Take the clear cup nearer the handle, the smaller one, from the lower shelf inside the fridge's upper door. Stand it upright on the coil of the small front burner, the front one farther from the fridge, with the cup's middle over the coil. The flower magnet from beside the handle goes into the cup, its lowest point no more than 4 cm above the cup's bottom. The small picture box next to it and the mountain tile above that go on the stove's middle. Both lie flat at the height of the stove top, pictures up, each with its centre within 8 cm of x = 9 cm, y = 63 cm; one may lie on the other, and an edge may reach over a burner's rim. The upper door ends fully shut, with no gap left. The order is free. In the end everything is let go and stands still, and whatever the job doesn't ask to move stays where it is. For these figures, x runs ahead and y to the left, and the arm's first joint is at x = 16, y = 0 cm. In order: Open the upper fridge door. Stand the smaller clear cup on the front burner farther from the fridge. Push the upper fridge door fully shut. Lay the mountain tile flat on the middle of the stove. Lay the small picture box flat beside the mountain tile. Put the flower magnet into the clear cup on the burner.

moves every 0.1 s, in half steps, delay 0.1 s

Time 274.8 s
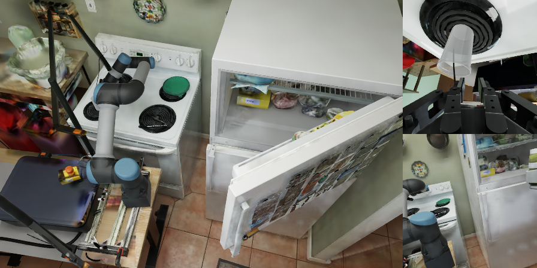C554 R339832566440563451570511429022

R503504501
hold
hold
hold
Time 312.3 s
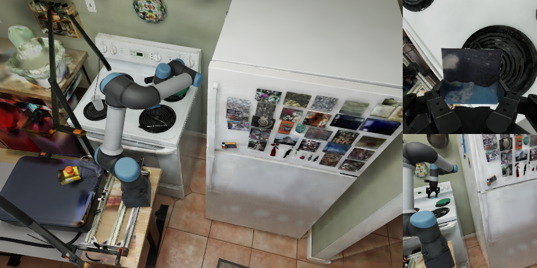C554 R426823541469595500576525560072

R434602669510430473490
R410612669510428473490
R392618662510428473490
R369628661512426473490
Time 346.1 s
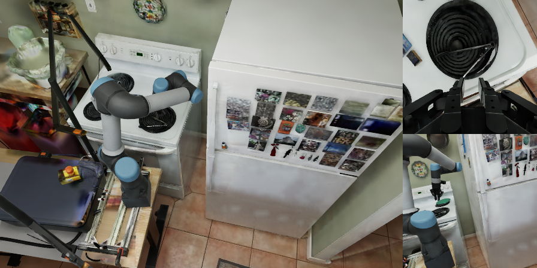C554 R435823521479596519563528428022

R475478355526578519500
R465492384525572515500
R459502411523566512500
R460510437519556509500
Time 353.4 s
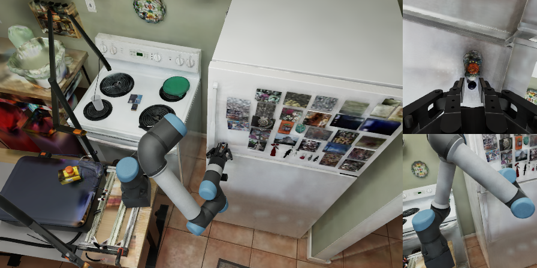C554 R529793449528520594406526522022

R498496505500498500478
R499496503500498500478
R499496503
R497498499500500500485
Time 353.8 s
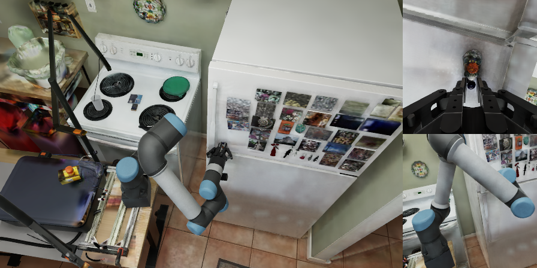C554 R529793450527520594406526522015

R499498498500500500485
R498498496500500500485
R498498492
R496498486
R496500482
R495500480
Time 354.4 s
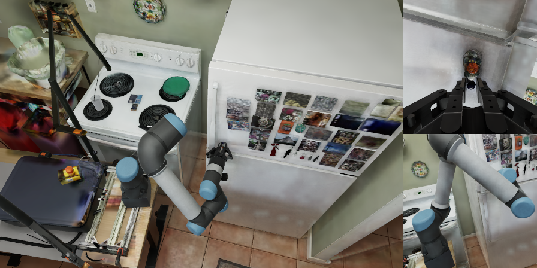C554 R529793449527520594406526521015

R496500482
R497500484
R497498484
R497498484
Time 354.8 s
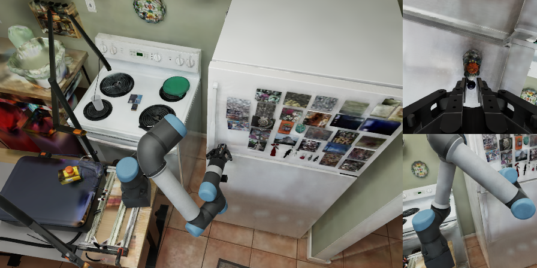C554 R528793447527520594406526521015

R495498485
R495498485
R496498486
R497498488
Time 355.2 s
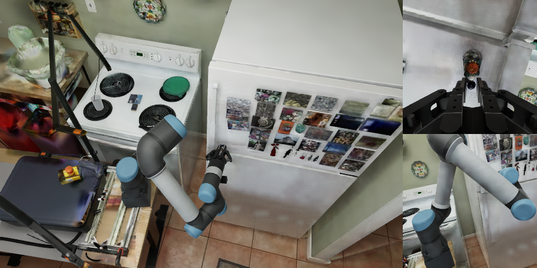C554 R528793446527520594406526521015

R496490486
R496480482
R495482485
R497486488
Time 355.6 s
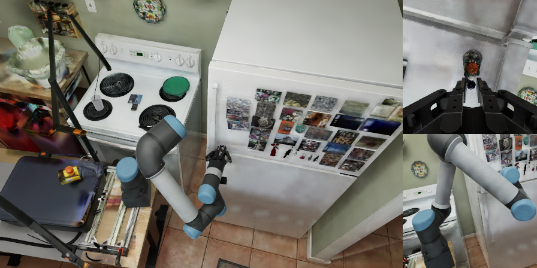C554 R527792445527520594406526521015

R498490492
R500494496
R500496496
R501498497
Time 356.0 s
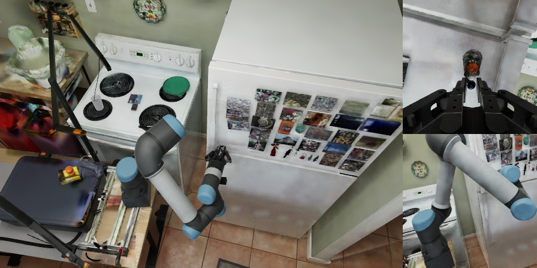C554 R527790444527520594406526521015

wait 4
R488500483497502503490
R457498445495506513490
R417498400492510526490
R377498365489514538490
R355498357490516544490
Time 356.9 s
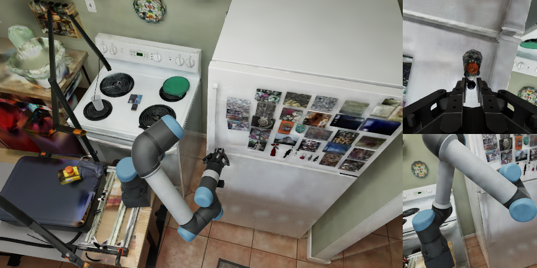C554 R523790437528523593405522523015

R368500380492516541490
R401500418494512531490
R437500454498508519490
R466502478499504512490
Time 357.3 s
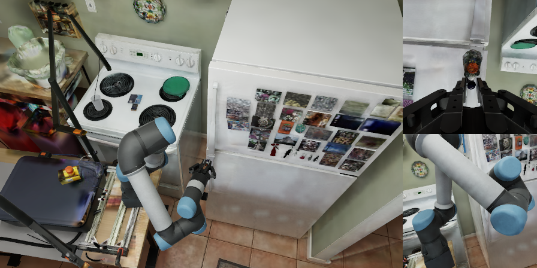C554 R508789422529531590404508528015

R482502490
R492502497
R496502500
hold
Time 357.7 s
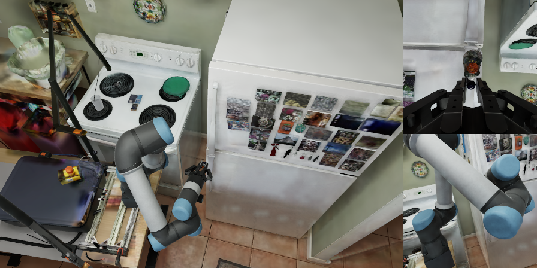C554 R505790420529533590405505529015

hold
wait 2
R499498512500498500490
R492496541498490501490
R480494586496480502490
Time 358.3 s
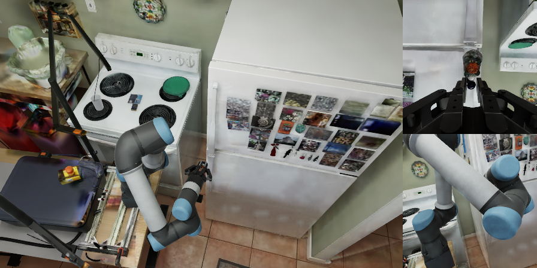C554 R504790420529533590404504529015

R461490641495466504490
R434488693492452506490
R399488736490440507490
R410490693490450507490
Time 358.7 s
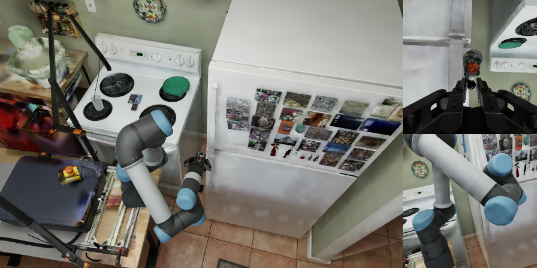C554 R501789435517535592402503517015

R377492711488442508490
R339494719485434507490
R363496675489446505490
R319500686486436504490
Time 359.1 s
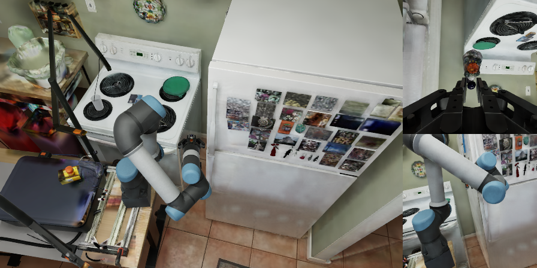C554 R487787461494539592400500493015

R277504681485430505490
R314504641486442504490
R274510635484434503490
R245514615481430502490
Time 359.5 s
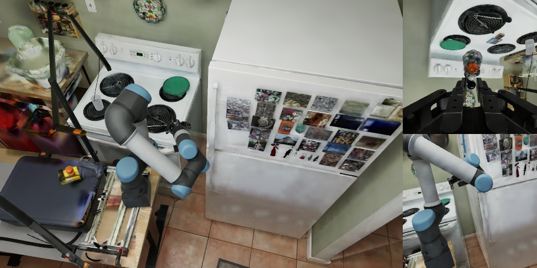C554 R464787482469544585406497467015

R292512584485444500490
R265518568484438499490
R253522543483436497490
R238526523483432497490
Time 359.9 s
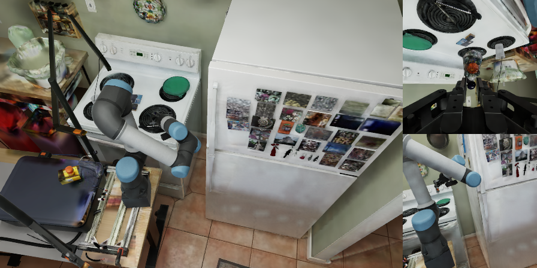C554 R437789494449549571417493445015

R293522509488448497490
R304524491487450495490
R327522478489456496490
R346522472489460496490
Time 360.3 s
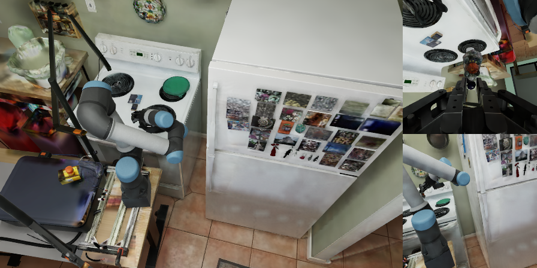C554 R409792497434553553432490427015

R380518474492468497490
R420512479494478496490
R454508486497486497490
R477504493499492498490
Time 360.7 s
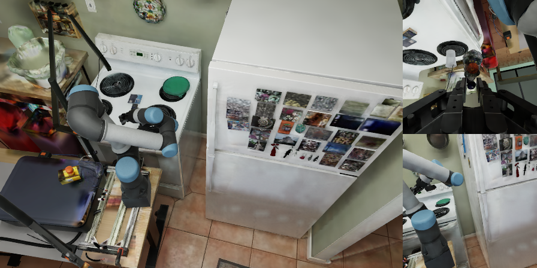C554 R394794494429556542443488419015

R488502497
R495502498
hold
hold
